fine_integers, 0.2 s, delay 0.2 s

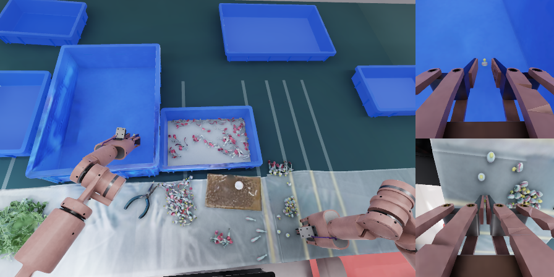R 396 -243 25, 1 -1 -100, 100 8 1, 3. L 752 315 27, 63 -8 -77, -14 -99 0, 25. Camera 388 105 755, 43 -8 -90, -6 -100 6
39586,-24346,2504,21176,23004,-2,342,75180,31523,2662,29098,-1986,10426,2472

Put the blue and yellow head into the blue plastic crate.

39602,-23537,6116,21295,23223,459,0,73493,30761,6635,29098,-1984,10426,2562
